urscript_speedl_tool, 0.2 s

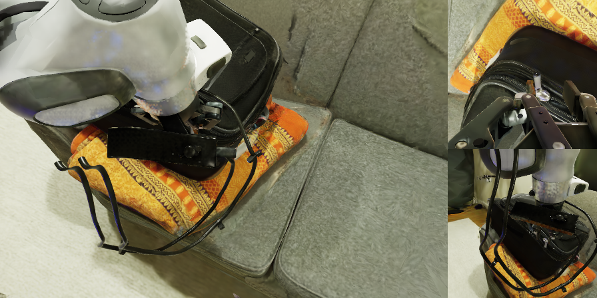R -69 465 334, 3 95 30, -99 0 10, 37. Camera 840, 0 85 52, 100 0 0

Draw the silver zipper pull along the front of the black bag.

speedl(in_tool([-0.003, -0.014, 0.053, 0.03, 0.01, -0.03]), a=5)
rq_move(173)
